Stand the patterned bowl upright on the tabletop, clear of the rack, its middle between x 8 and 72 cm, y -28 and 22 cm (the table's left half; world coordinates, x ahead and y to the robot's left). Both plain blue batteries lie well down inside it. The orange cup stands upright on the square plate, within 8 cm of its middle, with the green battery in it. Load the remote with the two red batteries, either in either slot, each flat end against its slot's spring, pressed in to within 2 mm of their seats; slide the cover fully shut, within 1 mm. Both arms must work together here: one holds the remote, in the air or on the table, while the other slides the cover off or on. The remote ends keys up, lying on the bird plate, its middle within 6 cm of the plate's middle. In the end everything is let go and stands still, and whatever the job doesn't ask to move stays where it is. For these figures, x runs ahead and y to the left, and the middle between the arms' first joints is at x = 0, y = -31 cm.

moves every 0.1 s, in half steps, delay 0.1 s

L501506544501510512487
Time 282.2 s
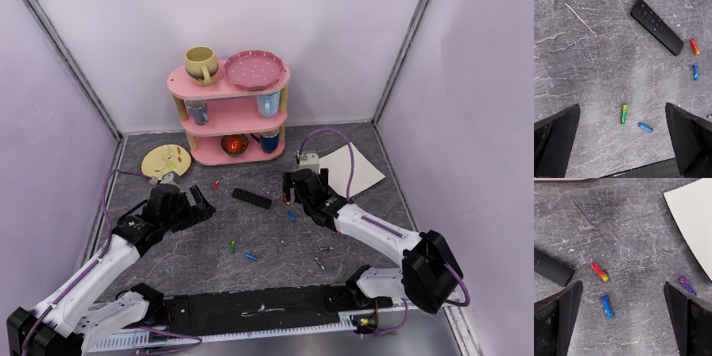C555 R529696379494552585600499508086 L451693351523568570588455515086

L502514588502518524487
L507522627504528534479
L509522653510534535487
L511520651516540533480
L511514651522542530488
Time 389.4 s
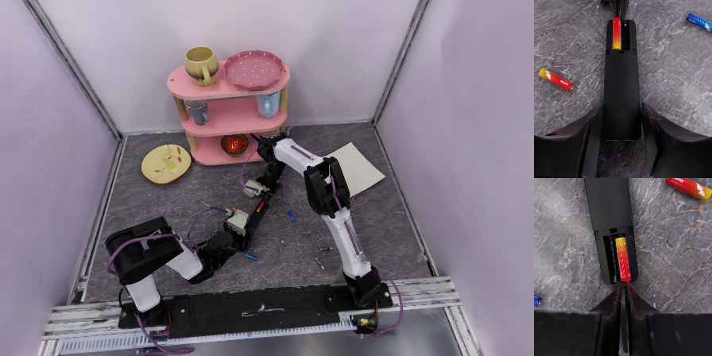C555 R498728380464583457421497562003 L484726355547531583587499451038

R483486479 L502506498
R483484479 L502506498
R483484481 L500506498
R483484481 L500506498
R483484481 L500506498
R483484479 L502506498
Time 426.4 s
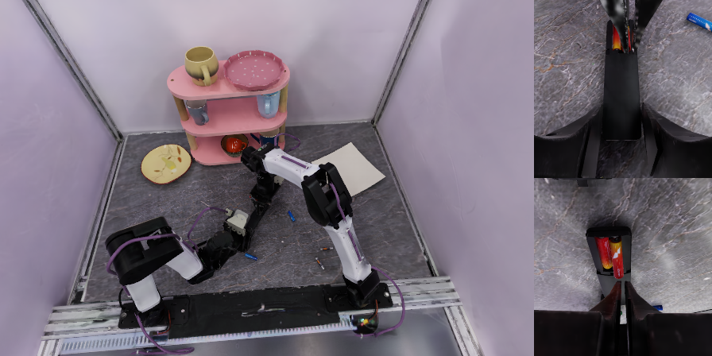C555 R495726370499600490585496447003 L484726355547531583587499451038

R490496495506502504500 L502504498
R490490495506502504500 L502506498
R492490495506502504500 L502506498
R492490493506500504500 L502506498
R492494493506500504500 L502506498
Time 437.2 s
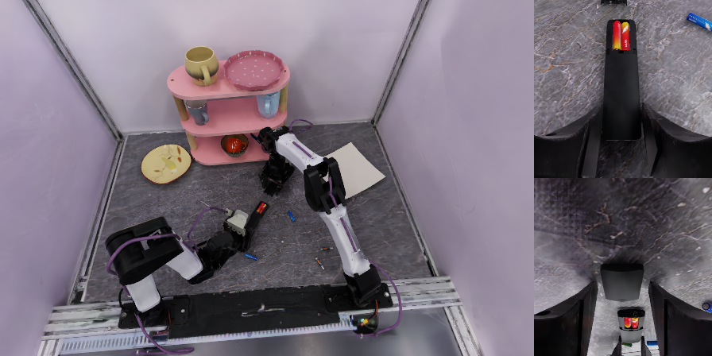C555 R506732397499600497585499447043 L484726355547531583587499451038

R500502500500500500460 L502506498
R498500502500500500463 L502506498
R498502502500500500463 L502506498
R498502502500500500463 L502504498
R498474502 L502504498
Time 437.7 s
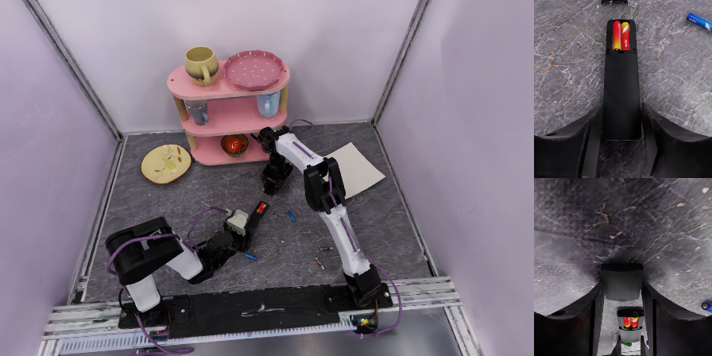C555 R506732397499600497585499447037 L484726355547531583587499451038

R500446502 L502506498
R498418498 L502506498
R501394488 L502506498
R490394445 L502506498
R481408404494500496490 L502506498
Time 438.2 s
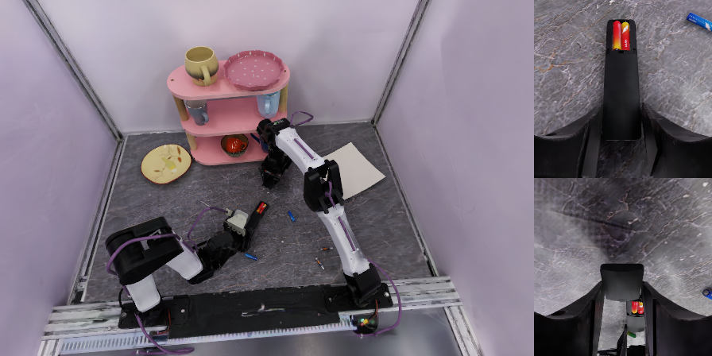C555 R504721401496600502585504447037 L484726355547531583587499451038

R473460368488500493490 L502506498
R452478362 L502506498
R449492408510502505490 L502506498
R457508455515504509490 L502506498
R470520496517508511490 L502506498
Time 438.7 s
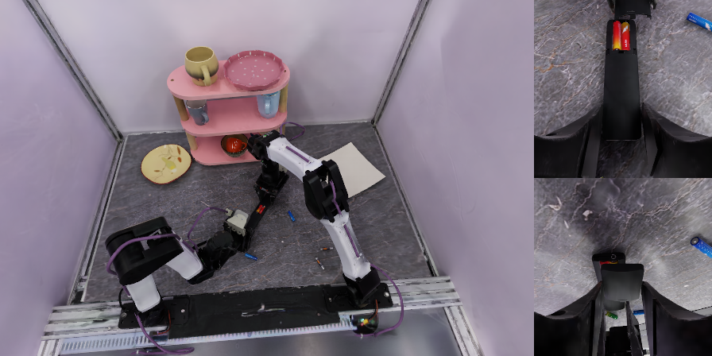C555 R500724377504599491586492450038 L484726355547531583587499451038

R481526509515508511490 L502506498
R487504511513506509490 L502506498
R489488511511506509490 L502506498
R491486509510504507490 L502506498
R491486509510504507490 L502506498
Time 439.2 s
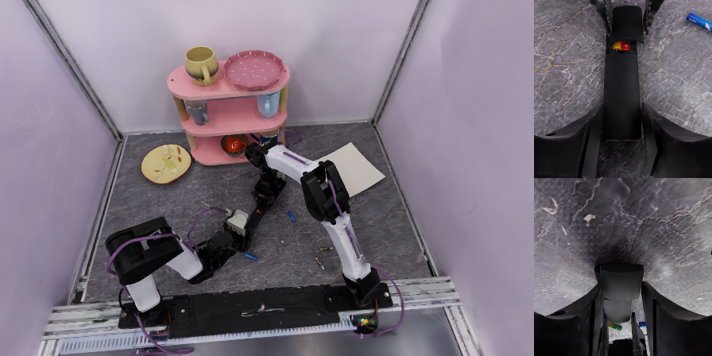C555 R498729378501600494586496448038 L484726355547531583587499451038

R496484502506504502490 L502506498
R500482498504504502490 L502506498
R502482496 L502504498
R502480498 L502506498
R500478500 L502506498
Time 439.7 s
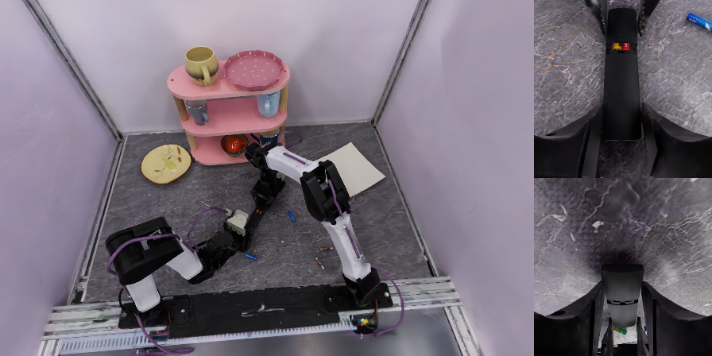C555 R498730378500600495585497447038 L484726355547531583587499451038

R500482502 L502506498
R500490500 L502506498
L502506498
R502504498 L502504498
R502504498 L502506498
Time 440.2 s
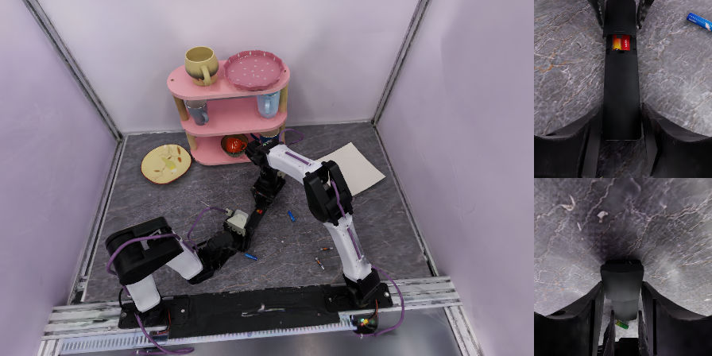C555 R497727379499600497585500447038 L484726355547531583587499451038

R502504498 L502506498
R502504498 L502506498
R502504498 L502506498
L502506498
L502506498
L502506498
L502506498
R500508500500496498490 L502506498
R500514500500494498490 L502506498
R500514500500494498490 L502504498
R500514500 L502506498
R498514500 L502504498
R498514500 L502506498
R498518500 L502504498
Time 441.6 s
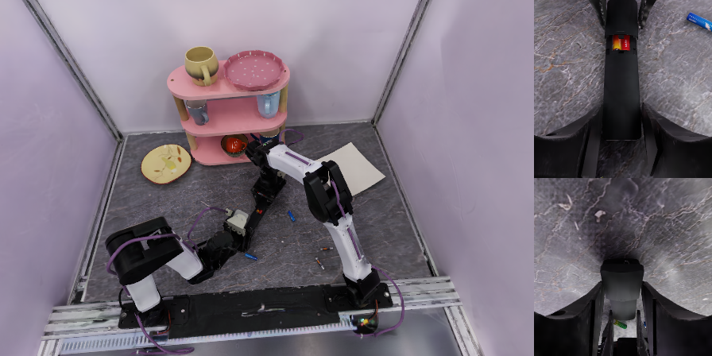C555 R498727379499600497585499447038 L484726355547531583587499451038

R498522500 L502506498
R498524500 L502506498
R498524500 L502506498
R498522498 L502506498
R498518498 L502506498
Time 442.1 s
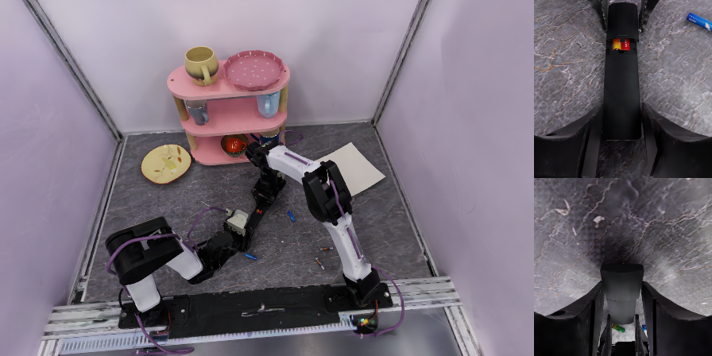C555 R498729379500600497586499448038 L484726355547531583587499451038

R498516498 L502506498
R498512498 L502506498
R498512498 L502504498
R498512498 L502506498
R498510498 L502506498
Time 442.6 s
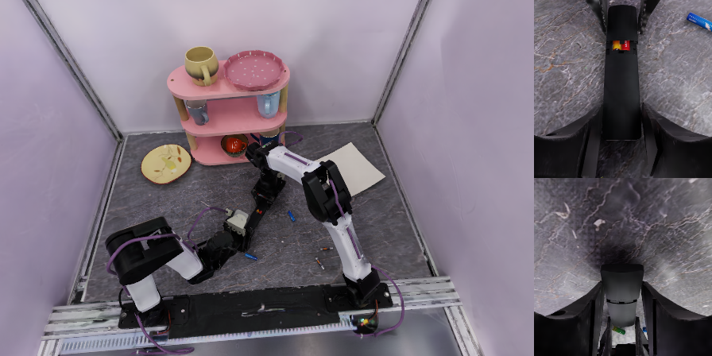C555 R498730379500600497586499448038 L484726355547531583587499451038

R498508498 L502506498
R498504498 L502506498
R500504496 L502506498
R500504496 L502504498
R500504496 L502506498
R495502488 L502506498
R489500479 L502506498
R484498469496498502490 L502506498
R479498460494496502490 L502506498
R473494454492496505490 L502506498
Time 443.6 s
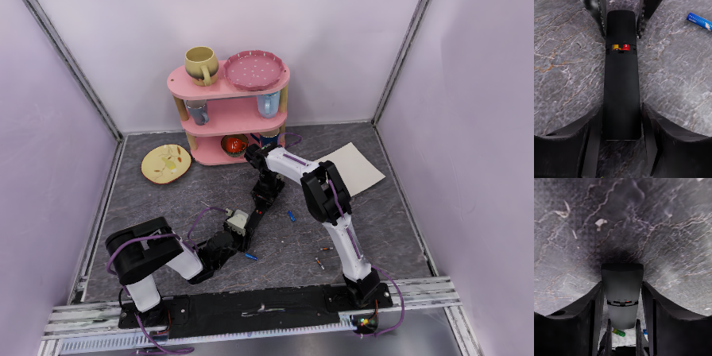C555 R497731377500600498587499450038 L484726355547531583587499451038

R472492450487498507490 L502504498
R468492444483498509490 L502506498
R463490435481496511490 L502506498
R465490435481496511490 L502506498
R466490439481498511490 L502506498
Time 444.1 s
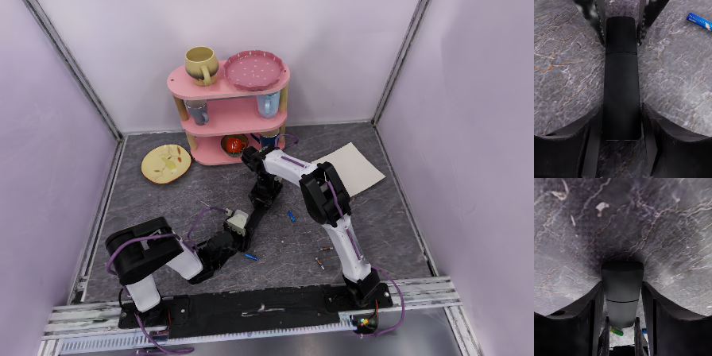C555 R496731376500600498587499451038 L484726355547531583587499451038

R484494469488502505490 L502506498
R500498498496506502490 L502504498
R498498496496504502514 L502506498
R498498494494504502511 L502506498
R496498494494504504510 L502506498
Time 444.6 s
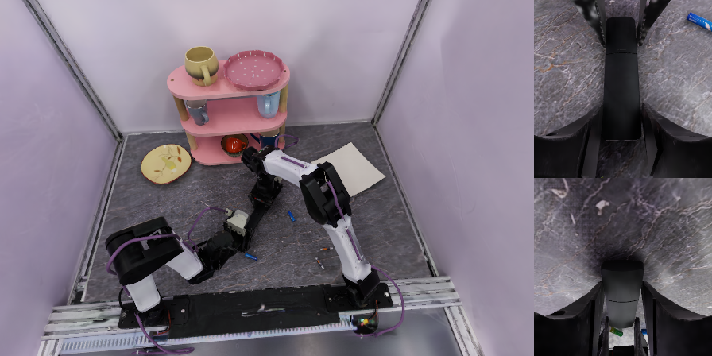C555 R495731376499600499587500451047 L484726355547531583587499451038

R501498490492504499500 L502506498
R501494490494504502500 L502506498
R499490492496504502500 L502506498
R496488494496504504500 L502506498
R496488496 L502504498
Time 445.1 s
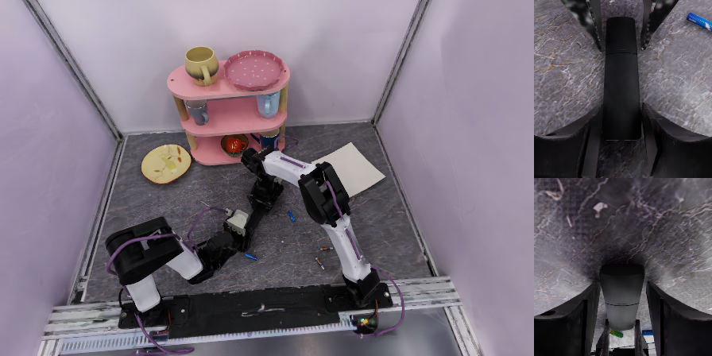C555 R496732375500600497587498451048 L484726355547531583587499451038

R496488498 L502506498
R498490502 L502506498
R498490506 L502504498
R497490508 L502506498
R497492508 L502506498
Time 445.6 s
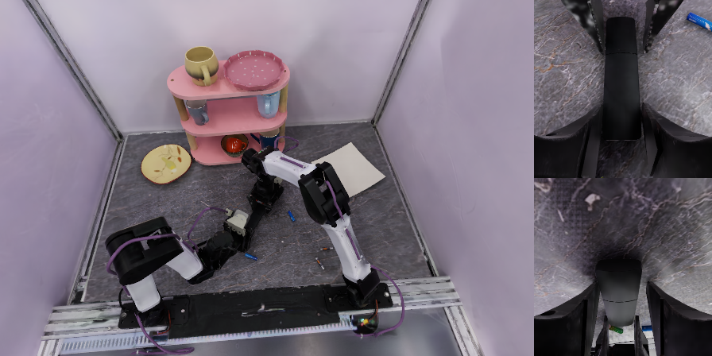C555 R495732374499600494587498450048 L484726355547531583587499451038

R497492508 L502506498
R497492508 L502504498
R497492508 L502504498
R497492508 L502506498
R497492508 L502506498
R499492508 L502504498
R500494506 L502506498
R500496504 L502506498
R500496502 L502504498
R500496502 L502504498
L502506498
L502506498
L502506498
L502506498
R500504500504500498500 L502504498
R500512500 L502506498
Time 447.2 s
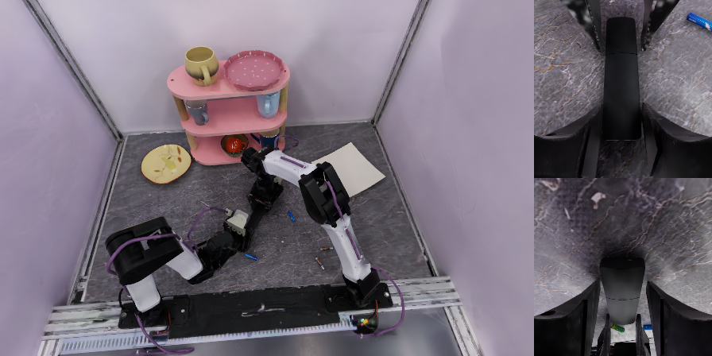C555 R495731374499600495587499450048 L484726355547531583587499451038

R502514500 L502506498
R502516500 L502504498
R504518498502502496460 L502506498
R506516496502502496460 L502506498
R504516498502502496463 L504506496
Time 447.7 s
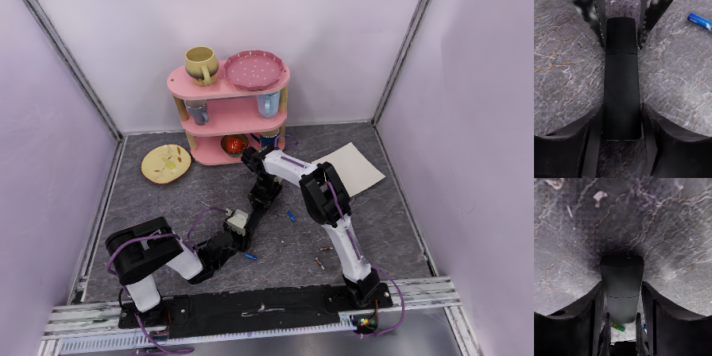C555 R495730375499600496586499450037 L484726355546531583587499451038

R504518496502500496463 L504506496
R504516498500500496463 L502506496
R504516498 L502506498498502502523
R502516498 L502504498498502502523
R504516498 L502506498498502502522
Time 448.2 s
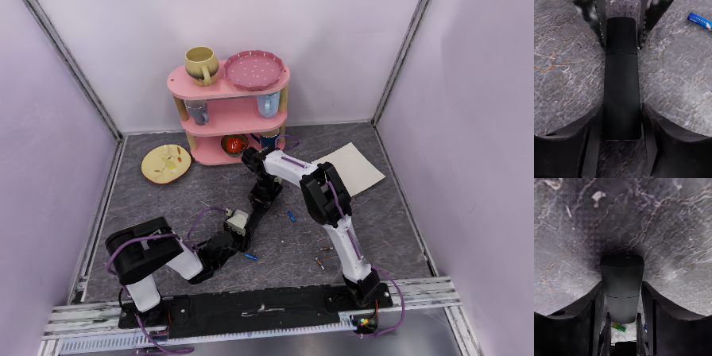C555 R495730375498600496586500449037 L483728355545534583588501452057

R504516498 L508496501
R502514498 L508496501
R502514498 L508496501
R502514498 L508496501
R504516498 L494482475
R504516498 L479468452
R502484498 L465452431498504496500
R502452498 L457436427499500492500
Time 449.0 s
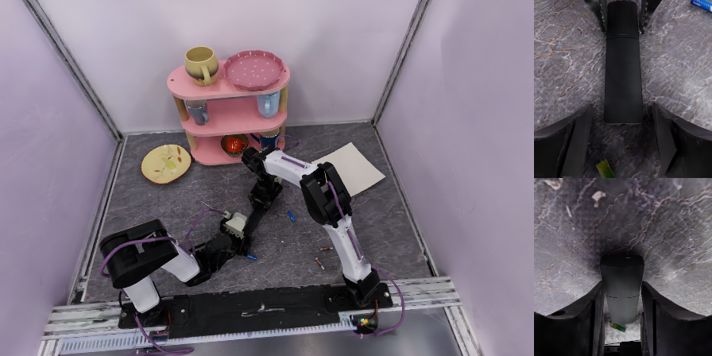C555 R495730375498600497586500449037 L480728348547538580586502449059

R502420498500500498490 L468412470487496459500
R500392500 L479388511475490428500
R498382502508508525490 L489384545463488407505
R498378502517516547490 L498390550455496397505
R498388506525520568490 L515396543454508392506
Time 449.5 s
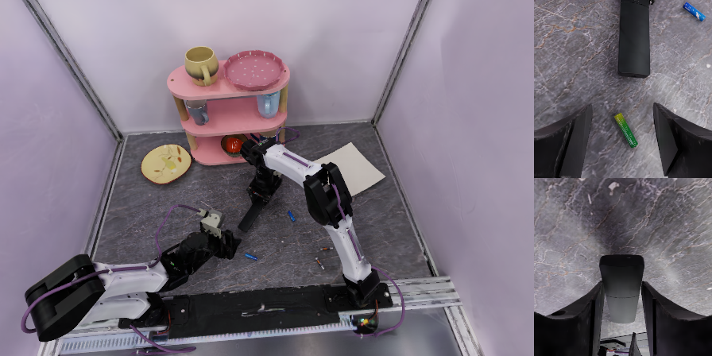C555 R495719376496600503585505448037 L469719347551540576586469459063

R486398523532522585490 L527384542458516387500
R471418544539520595490 L535366549464520383500
R456432551541514599490 L536348561471522380500
R448436552547504602490 L531338572476526382505
R444424558555498604490 L522338578480530384505
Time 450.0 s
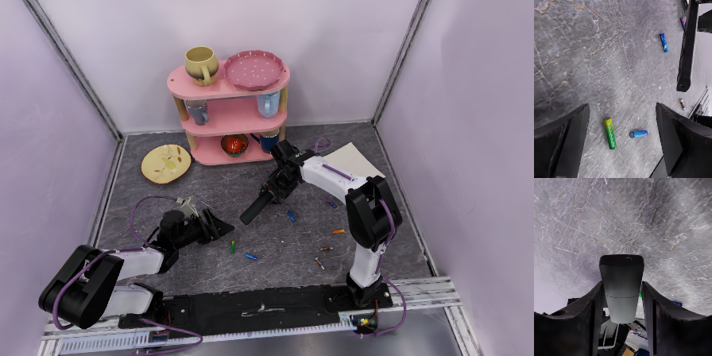C555 R499710376458587524565548441037 L467717353571538560551414494067

R445416562563492605490 L513350573485534397507
R447406562571486605490 L505364567491538409500
R449402561579478602490 L503376542511532437500
R456402557585472598490 L504386524527522460500
R462416549588466589490 L506398506538514479500
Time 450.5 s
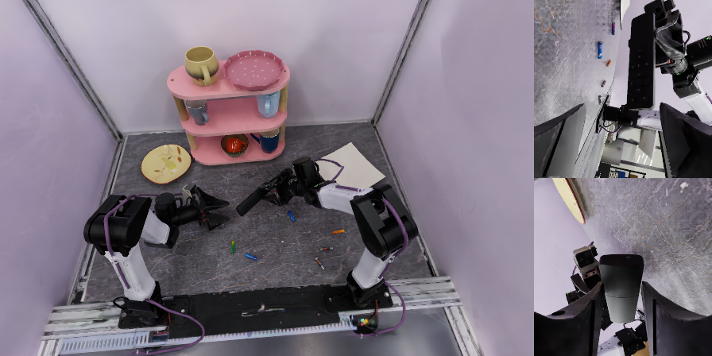C555 R495707384425549546531586459037 L468709363589515544506402520074

R473436538586464580490 L503412508541508487500
R480440521574468563490 L501422512541504491500
R487434507561472549490 L499428516543500493500
R490430495550478534490 L526434530540498495500
R495430490537482521490 L553444538536498497500
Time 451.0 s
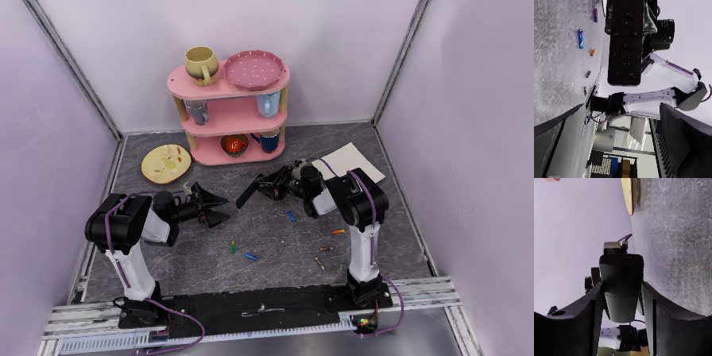C555 R492706390413513547507599485037 L469703363591508541502401515074

R495444490529484514490 L577458546530496498500
R499464492519486509490 L589474547522496500500
R499470492516488507490 L557490540514490499500
R498478494512490505490 L526504534506488500500
R498486498508492503490 L502508524504486500500
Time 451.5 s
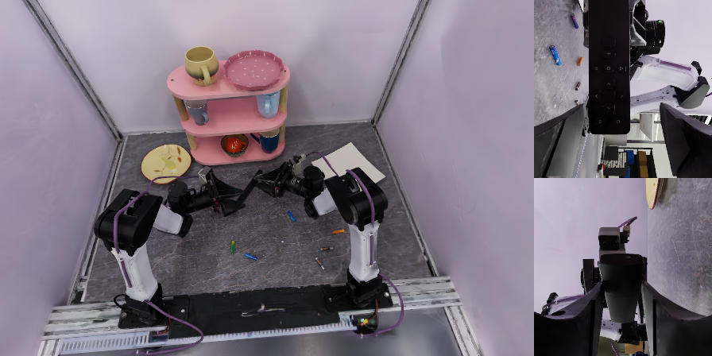C555 R492700388410503544502600495037 L482698368593503537501400504074

R498492502506496502490 L499506520504488500500
R498494504 L499504518506490500500
R497496508 L499502516506492500500
R497502508 L499502512506494498500
R500506506 L499498508508496499500
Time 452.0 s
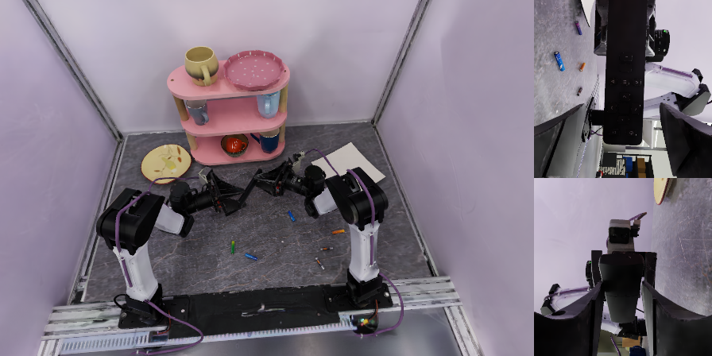C555 R491698388409501542500600499037 L482699370591504541501400506074

R500508504 L500494504508498499500
R500506502 L500488502508498499500
L502490500506500498500
L502492498
L500494498
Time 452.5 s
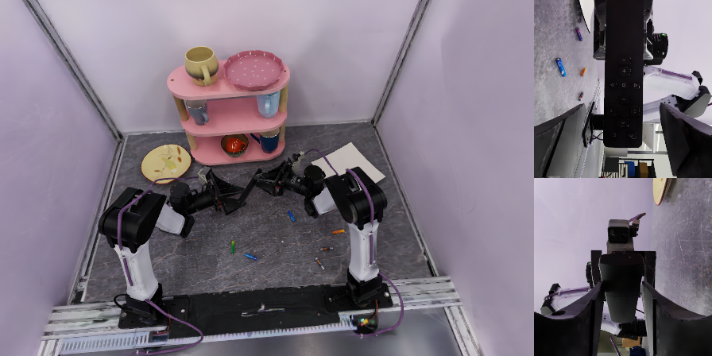C555 R491699388409501542500600498037 L482699371591502542501400503074

hold
hold
hold
L496500498502504500482
L488504499504508502482
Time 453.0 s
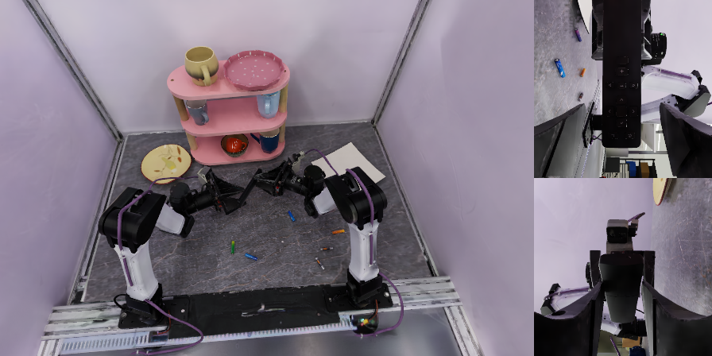C555 R491699388409501542500600498037 L482699371591502542501400503070

L490502499504506502486
L490504499504506502500
L494508498
L496510496
L496510498498504502460
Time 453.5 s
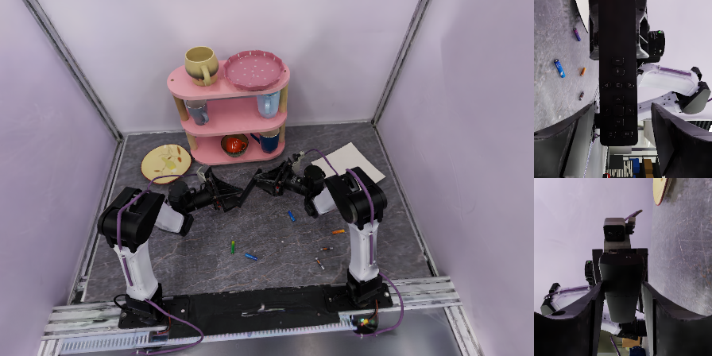C555 R491699388409501542500600498037 L481698371591501541501400500056

L496510498498502502460
L496510500498502500460
L496508500498502500462
L496508500498500500462
L496506498496500500462
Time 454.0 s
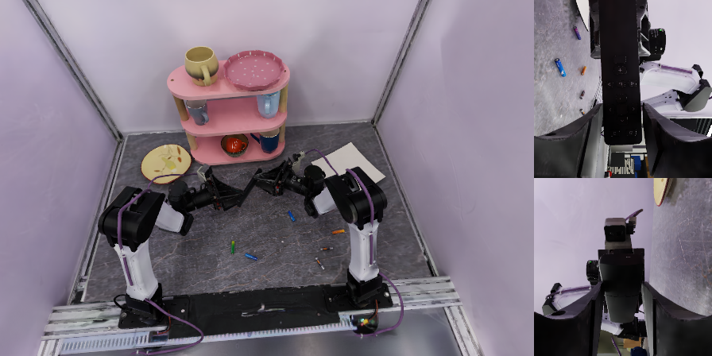C555 R491699388409501542500600498037 L481698371592500539501400499038

L498506498
L498506498
L498506498
L498506498
L498504498
L498504498
L498504498
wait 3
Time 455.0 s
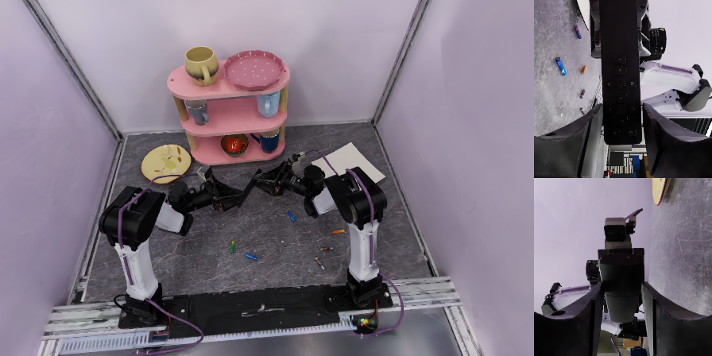C555 R491699388409502542501600497037 L481699371592501539501400500038

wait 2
R502498500500500500525
R502498500500500500525
R502498500500500500524
L504496502
L506490500
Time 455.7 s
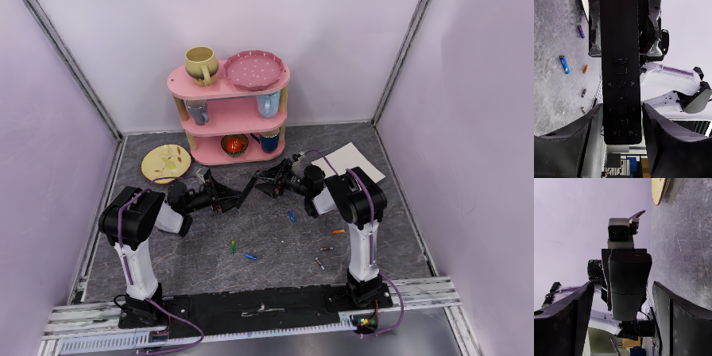C555 R491699388409502542501600498061 L480700371592502540501400503038

L506490500
L506490500
R536498481 L506490502
R573498465 L504490502
R608494452 L504490504
R620480447506496502500 L504490504
R624464451510492503500 L457488515517484515490
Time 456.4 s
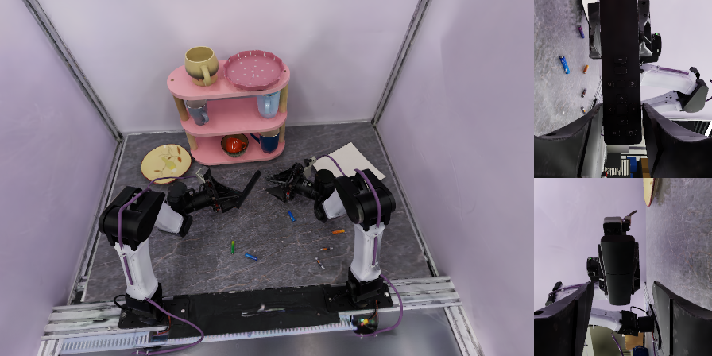C555 R506701385412504547501600493061 L480700371592502540501400502038

R628462453510488503500 L412488526530468530490
R585472460506486500500 L371490539539456547490
R539486463504484500500 L346494551544448559490
R496500466498482500500 L350518555535452569490
R482510467494484500500 L356546554525456576490
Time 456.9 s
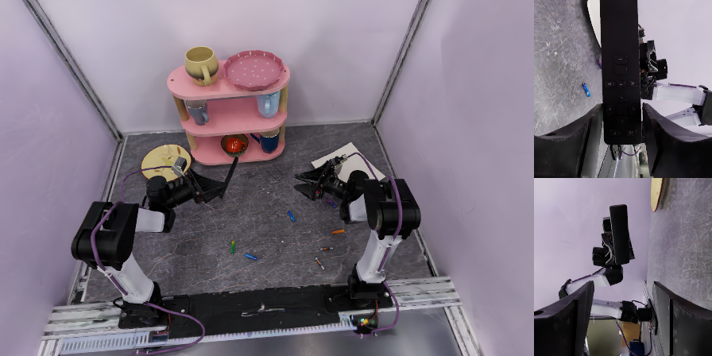C555 R525695383412500548500600501061 L459693379578508563525405482038

R486510475494488500500 L359562558514460581490
R487510479494490500500 L357558566514464585490
R489508483494492500500 L359554570512470589490
R493506489494496500500 L358552572507474591490
R496504494 L360556576501480590490
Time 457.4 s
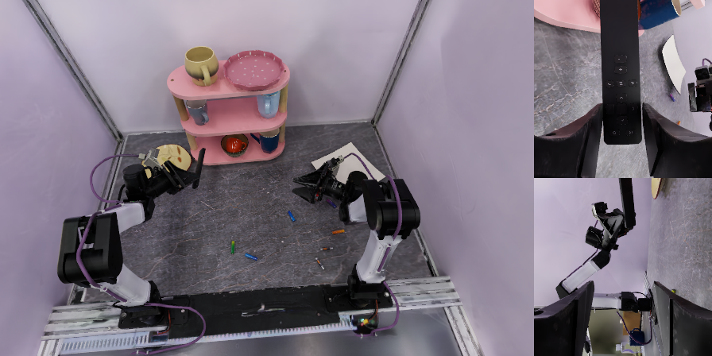C555 R523696380410501543500600499061 L435699393551530580568429483038

L360568578493484590490
L362584578484488589490
R500496502 L362588574480490589490
L377578565478494581490
L390568556479498571490
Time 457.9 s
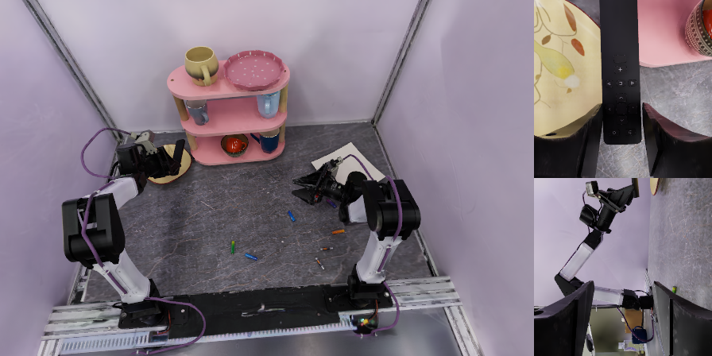C555 R523696379410502543500600497061 L412707412524551582595470490038

L402560545478500561490
L413554542478500553490
L436540521483500537490
L456530503488500523490
L473520488491500513490
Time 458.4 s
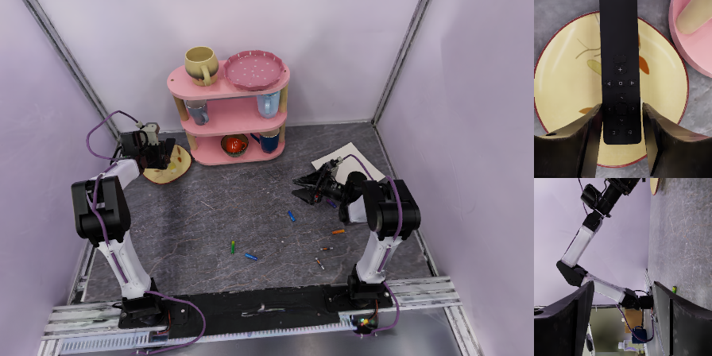C555 R523696379409502542500600497061 L401714421509563577600497491038

L481512491493500508490
L482510493496498506490
L484508495
L486504497
L490504499
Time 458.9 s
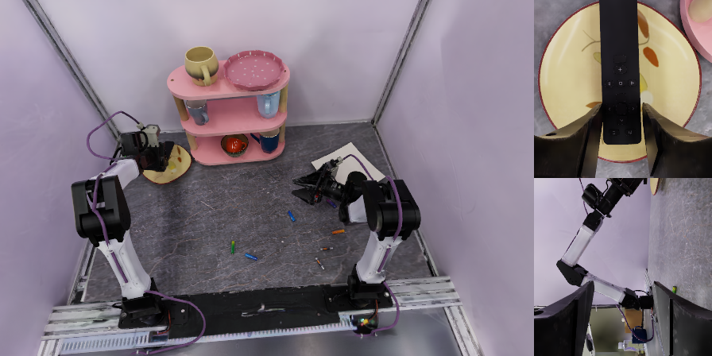C555 R523696379409502542500600497061 L399715420507565576600500491038

L496504500
hold
hold
hold
hold
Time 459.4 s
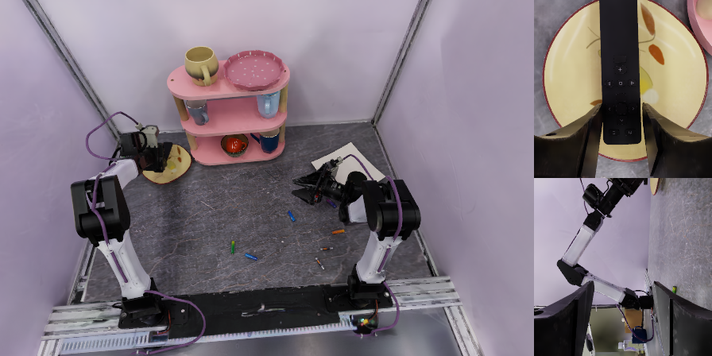C555 R523696379409502542500600497061 L398716420506565576600500492038

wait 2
L504514494
L505528486
L507540484
L507550480
L507548486
L504542494
L504530496
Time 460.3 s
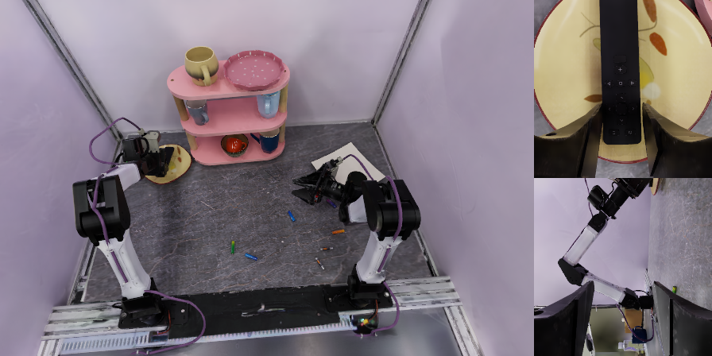C555 R523696379409502542500600497061 L398722418506566575600500492038

L504520496
L504512496
L504510494
L505512492
L505512492
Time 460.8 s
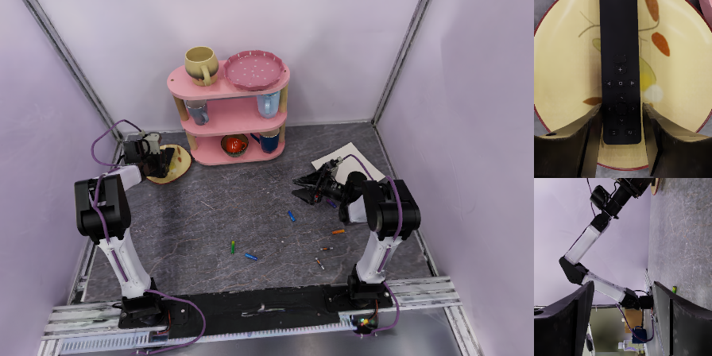C555 R523696379409502542500600497061 L398723418506565576600500492038

L505512492500502500521
L504508494500502500521
L504506494498502498520
L504502496
hold
